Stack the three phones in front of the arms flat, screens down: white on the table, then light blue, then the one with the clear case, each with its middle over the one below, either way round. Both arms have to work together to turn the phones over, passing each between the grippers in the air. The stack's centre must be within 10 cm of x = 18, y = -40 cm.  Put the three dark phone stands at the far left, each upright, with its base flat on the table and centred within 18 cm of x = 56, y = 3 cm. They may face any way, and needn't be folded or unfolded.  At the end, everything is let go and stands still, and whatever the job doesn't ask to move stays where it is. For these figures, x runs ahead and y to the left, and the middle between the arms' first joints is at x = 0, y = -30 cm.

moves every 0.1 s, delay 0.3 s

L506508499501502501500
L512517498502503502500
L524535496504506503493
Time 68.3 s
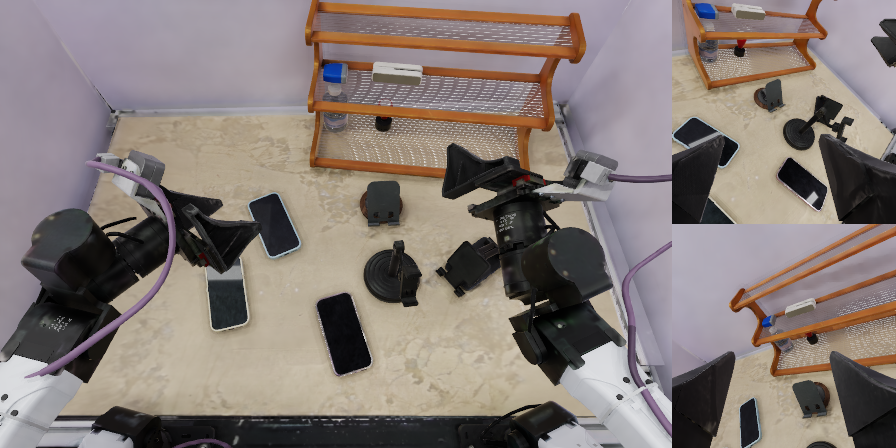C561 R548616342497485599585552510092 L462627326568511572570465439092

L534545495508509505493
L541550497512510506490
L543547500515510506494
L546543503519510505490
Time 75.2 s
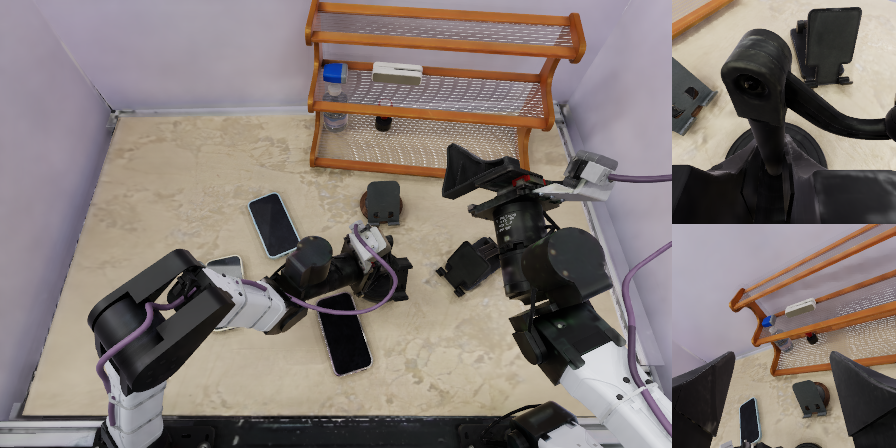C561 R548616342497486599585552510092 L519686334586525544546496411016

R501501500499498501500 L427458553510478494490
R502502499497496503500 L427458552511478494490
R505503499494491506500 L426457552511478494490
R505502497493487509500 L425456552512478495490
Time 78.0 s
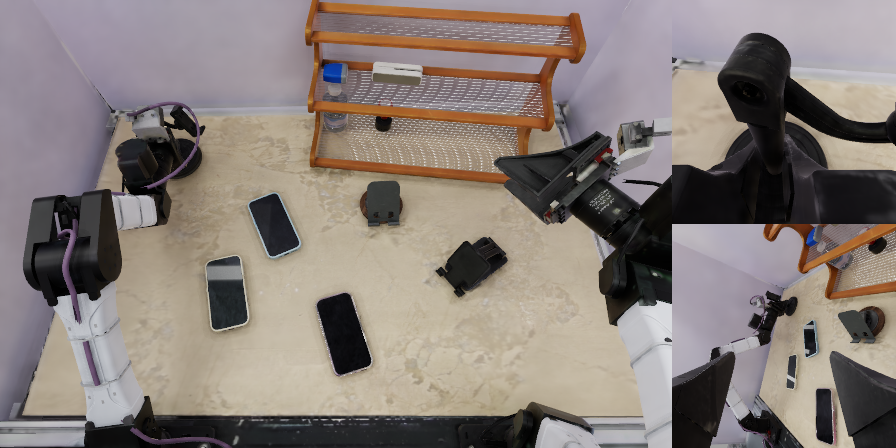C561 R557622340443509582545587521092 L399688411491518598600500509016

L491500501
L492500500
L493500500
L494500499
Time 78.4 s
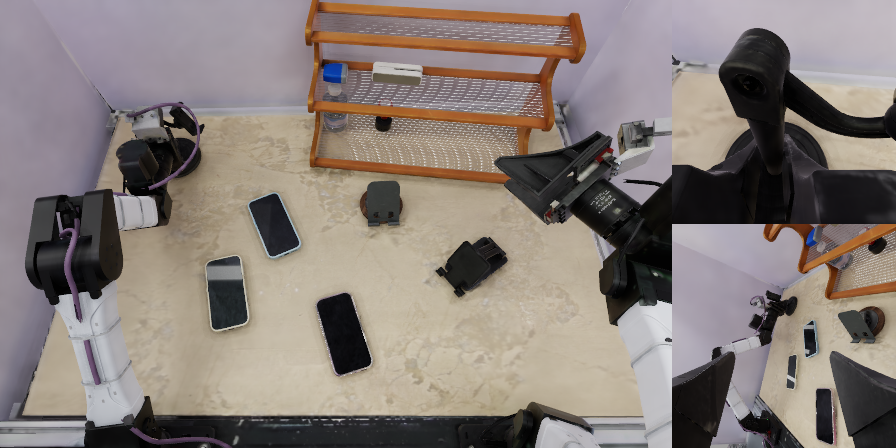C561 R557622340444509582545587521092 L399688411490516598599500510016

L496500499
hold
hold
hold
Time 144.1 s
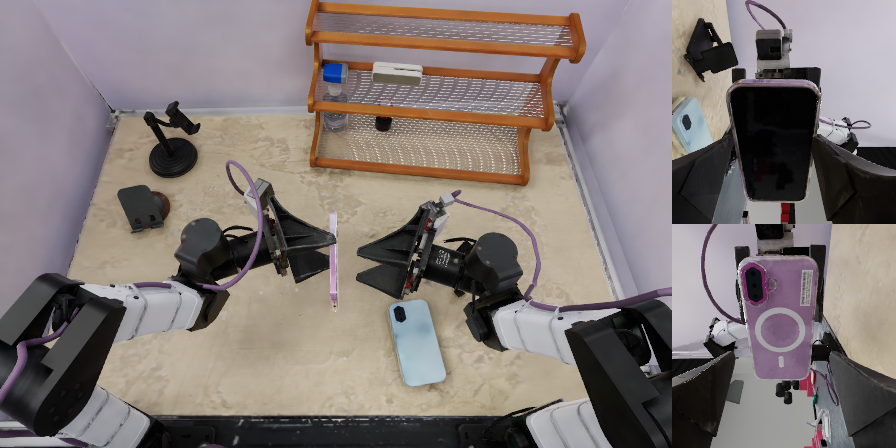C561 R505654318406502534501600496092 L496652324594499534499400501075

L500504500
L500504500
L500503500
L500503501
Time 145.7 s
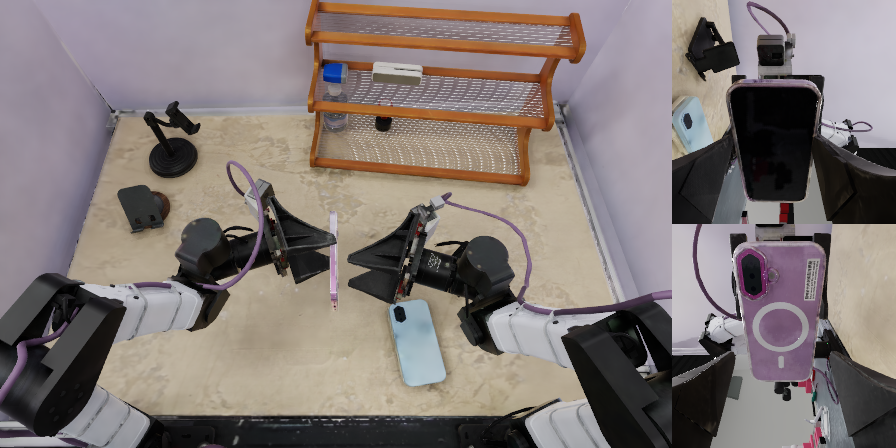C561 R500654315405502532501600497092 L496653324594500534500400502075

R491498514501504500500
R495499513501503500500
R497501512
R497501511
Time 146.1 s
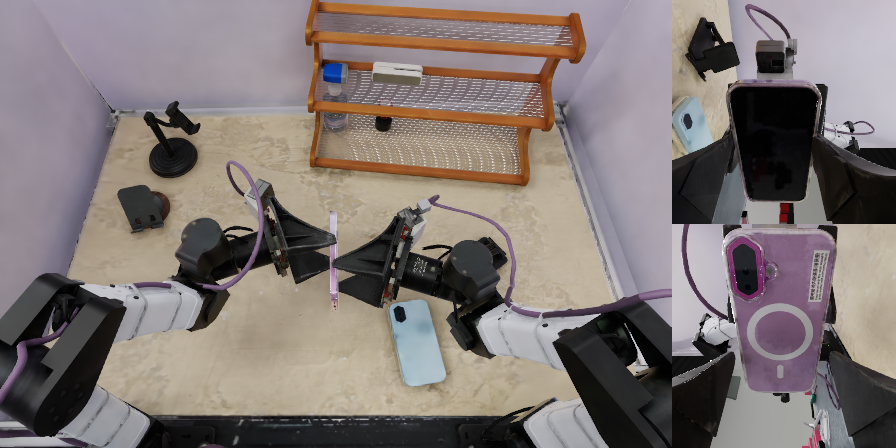C561 R496654314405502532502600498092 L496653324594500534500400502075

R497500510
R497499510
R498498509
R499499505
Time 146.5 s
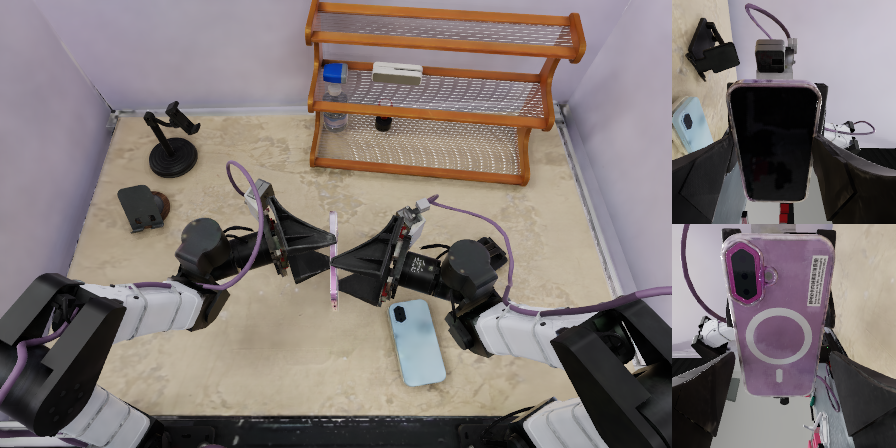C561 R495654315406503533502600498092 L496653324594500534500400502075

R500499502
R500500501
hold
hold
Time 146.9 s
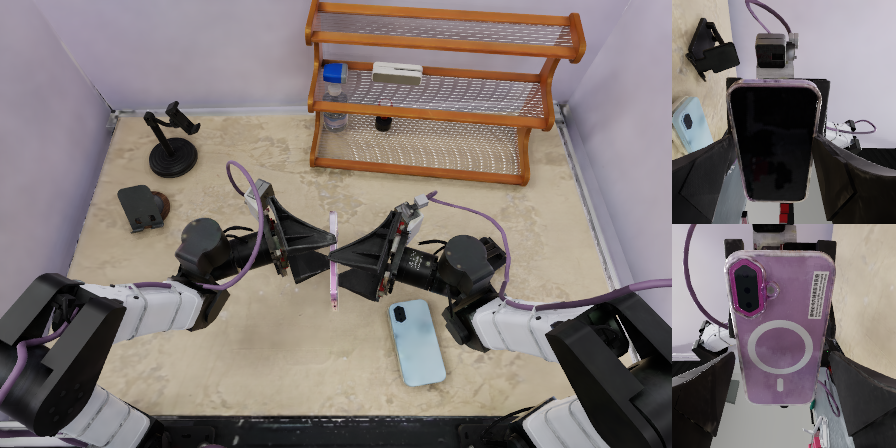C561 R494654317406502534502600498092 L496653324594500534500400502075

hold
hold
hold
R500499500500500501460
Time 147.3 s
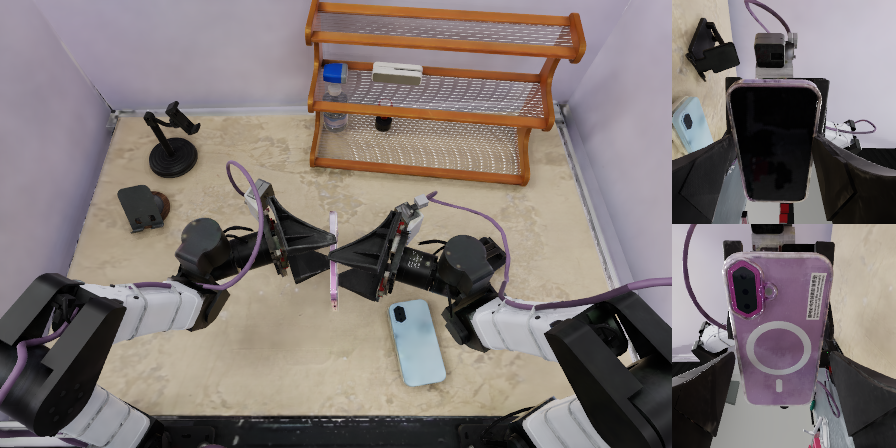C561 R494654317406503534502600498092 L496653324594500534500400502075

R500499500500500501460
R500499500500500501470
R500500500500500500476
R500500500500500500476
R501500500500500500476
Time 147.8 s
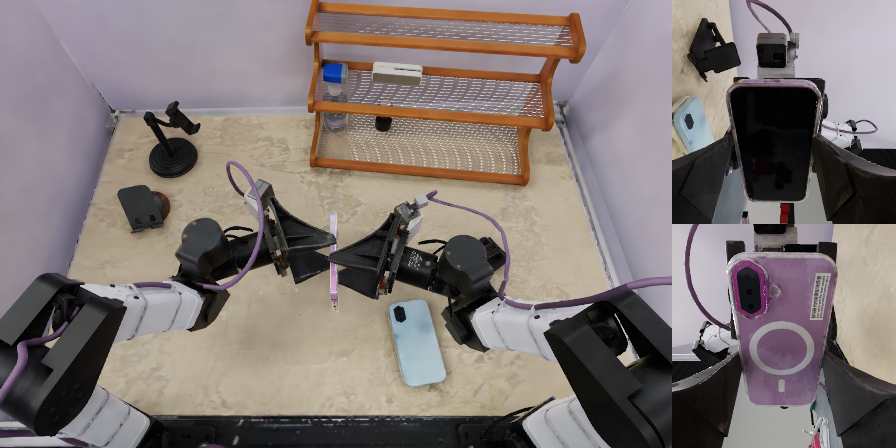C561 R494654317406502534502600499075 L496653324594500534500400502075

R501500500
hold
L500500500500500500518
L500500500500500500518
L500500500500500500517
hold
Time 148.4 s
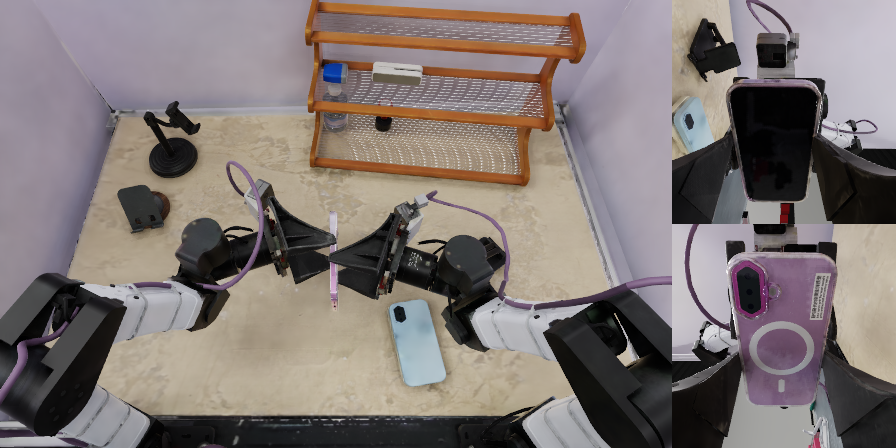C561 R494654317406502534502600499075 L496653324594500534500400501075

R500497499
R500497499
R500497499
R500497499
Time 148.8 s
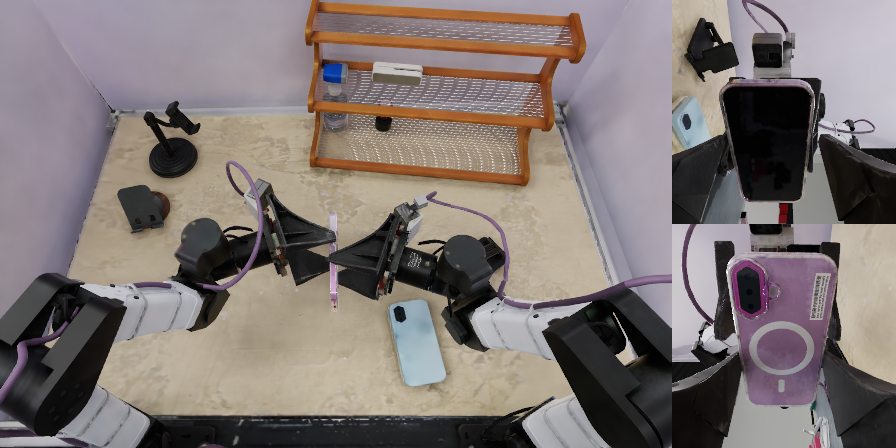C561 R494655317406503534502600498075 L496653324594500534499400502092

R500498499
R507498499 L494502500
R513498499 L487502500
R527499497501499495490 L467501498503497506500
R539501493501499491490 L449500497506495511500
R541503486502496482490 L432494493512491520500
R536510480501494475490 L425492490515489527500
R530526472498492465490 L425501484514489532500
R529534469496491459490 L427513481509488535500
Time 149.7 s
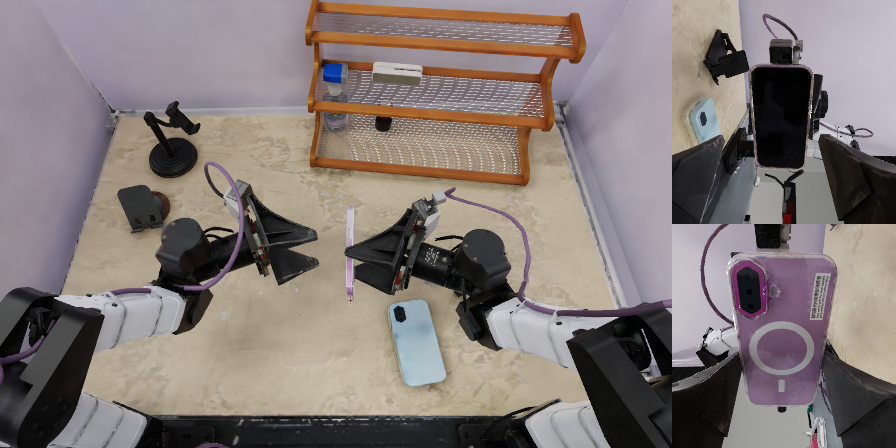C561 R503653320408506538506600500075 L485653326591504541505400500092

R531543465494492454490 L432520481505489535500
R535549461494493450490 L434516481504489534500
R537551459495494448490 L450514482502493526500
R538550457496494448490 L467512484500496519500
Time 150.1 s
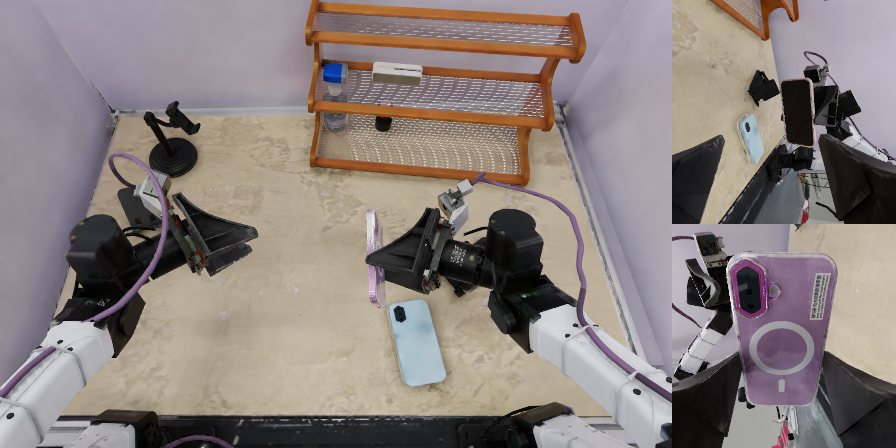C561 R512653316412528537533594507075 L460645325578516560533408481092

R535549458496494449490 L486513487498500511500
R536546462497495449490 L494509491497502506500
R535543469499497450490 L497502495499501503500
R535540475501498450490 L498498497
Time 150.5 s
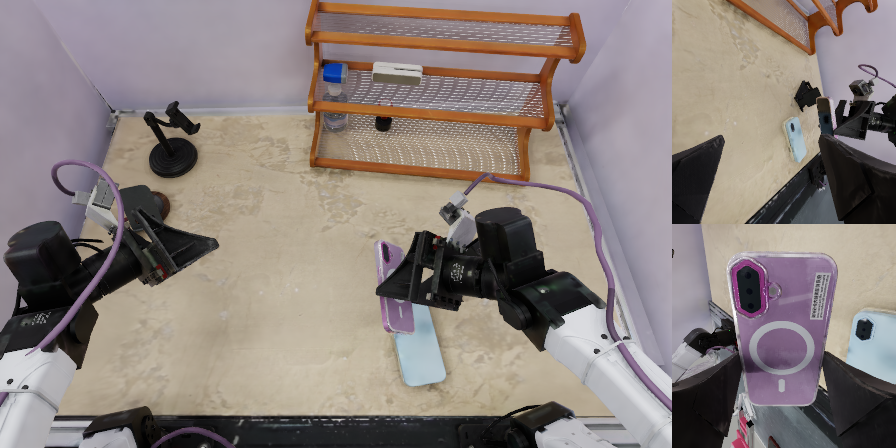C561 R520664307432565534571570509075 L445647321565530570557420481092

R532542483502500454490 L499495498
R529544488502501457490 L499495499
R525538496503503468490 L499495499
R521534499503505478490 L500496500
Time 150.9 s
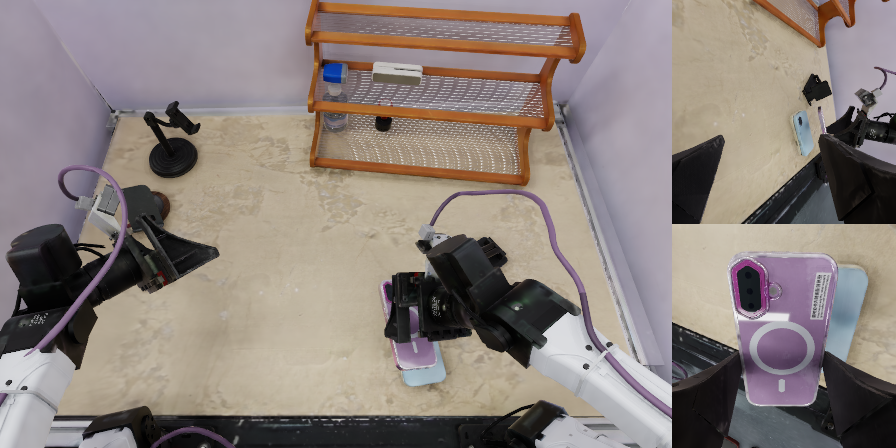C561 R526676297464589529593532517075 L444650320565534568559421483092

R518524500502506487490 L500497500
R514518499501505491490 L501499500
R510512498500504494490
R508509497500503495490
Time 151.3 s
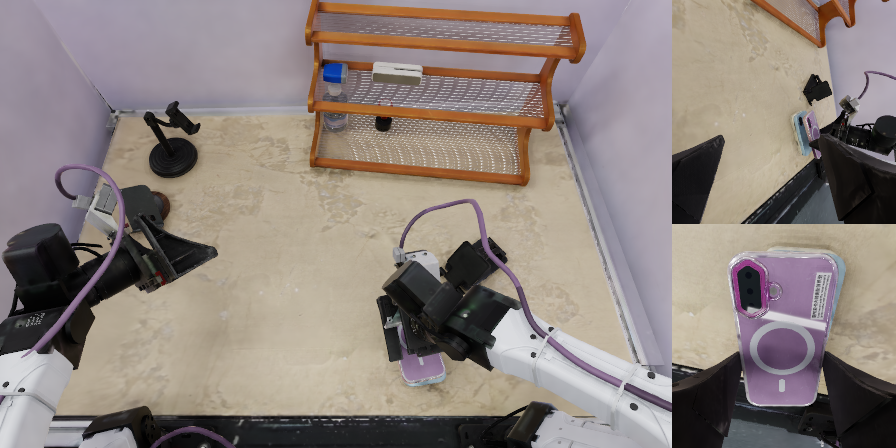C561 R530686295489594531598505520075 L443649320564534568560422482092

R509509495499503495490
R510509494498503494490
R511509494498503494490
R510507494498502495490
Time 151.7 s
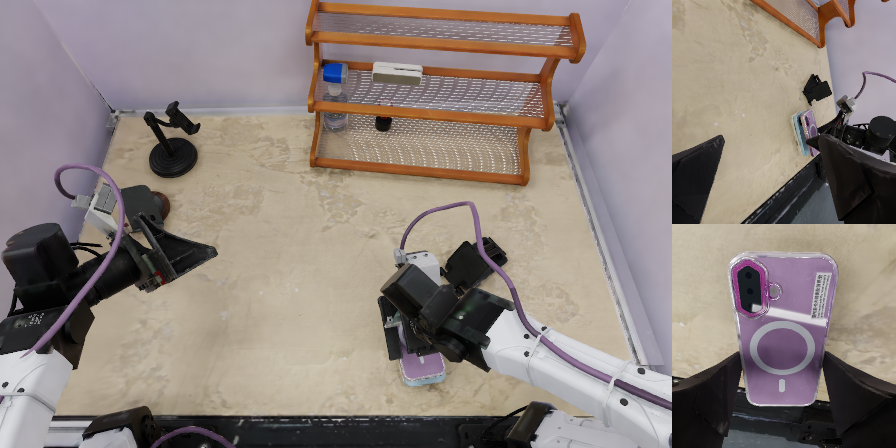C561 R530688296491594533598503519075 L443649320564534569560422482092

R508505495498502496490
R506502496498501497490
R504501497
R503500498
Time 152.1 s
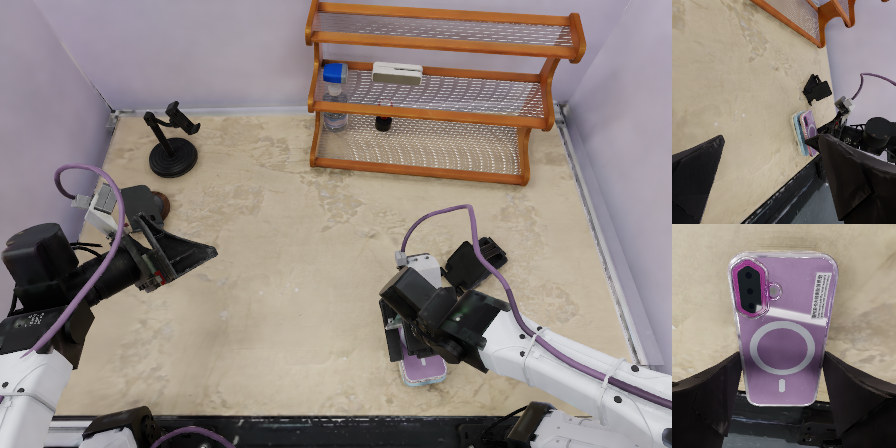C561 R532690295494594533599500517075 L443649320564534569560422482092

hold
hold
hold
R498499501
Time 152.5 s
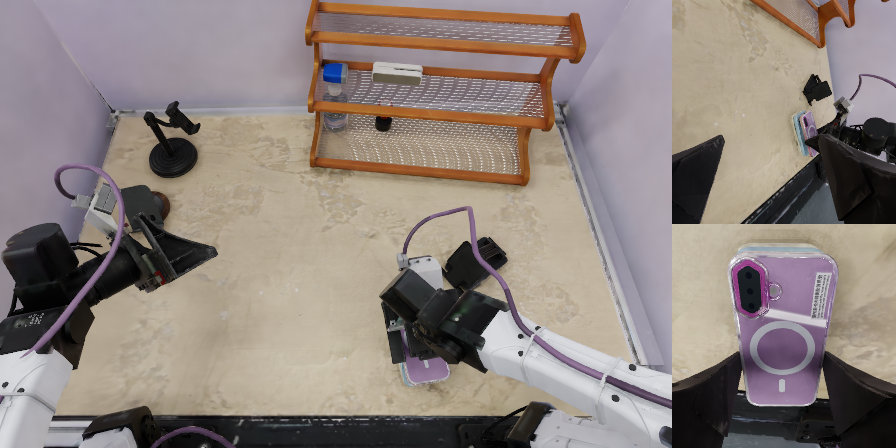C561 R533690294497595532599498516075 L443649320564534569560422482092

R498499501
R498499501
R498499501
R498498501
R498498502
R498499501
R498499502
